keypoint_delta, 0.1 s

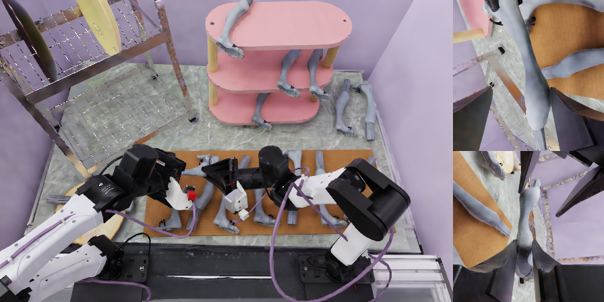R -34 798 408, -99 12 -5, -13 -93 35, 18. L -133 788 417, 52 67 53, -26 72 -65, 71. Camera 944, 2 86 52, 100 -3 0

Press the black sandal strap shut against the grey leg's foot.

R499493499496475501502509487 L504500507497513434507543468
